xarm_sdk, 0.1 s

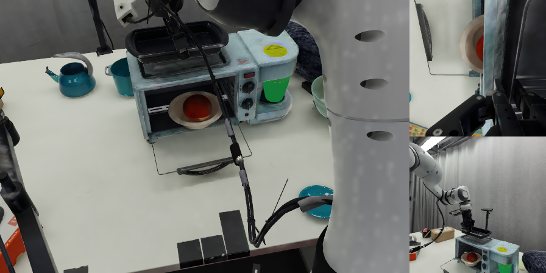R 666 145 263, 4 -22 -98, 99 10 2, 17. Camera -109 197 722, 72 -9 -69, -15 -99 -4
arm.set_servo_cartesian([666.3, 145.0, 262.9, 178.8, 12.6, 95.4])
arm.set_gripper_position(167)

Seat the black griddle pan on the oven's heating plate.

arm.set_servo_cartesian([669.4, 140.1, 263.9, 178.2, 14.6, 94.3])
arm.set_gripper_position(0)
